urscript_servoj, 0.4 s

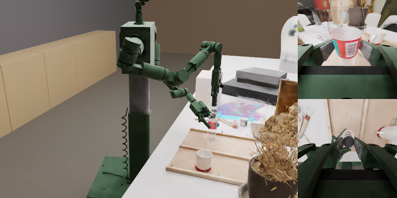R joints 160 -112 50 51 34 -115 -114, 536 -140 290, 0 0 -100, -26 -96 0, 29. L joints -93 -109 142 -59 11 9 -1, 540 -146 138, 52 -77 -38, -83 -56 0, 59. Torso joints 270. Base. Camera 320 -1938 959, -10 93 -34, 99 11 0
servoj([2.7942, -1.9590, 0.8674, 0.8870, 0.5935, -2.0045, -1.9883]) # right
rq_move(168) # right
servoj([-1.6239, -1.9021, 2.4824, -1.0375, 0.1854, 0.1524, -0.0247]) # left
rq_move(79) # left
set_torso([0.270])
set_base([0.000, 0.000, 0.0000])

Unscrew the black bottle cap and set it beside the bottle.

servoj([2.6470, -2.0024, 0.8517, 1.1816, 0.5492, -2.1836, -1.8182]) # right
rq_move(200) # right
servoj([-1.6275, -1.9107, 2.4723, -0.9999, 0.1854, 0.1228, -0.0177]) # left
rq_move(0) # left
set_base([0.000, 0.000, -0.0001])
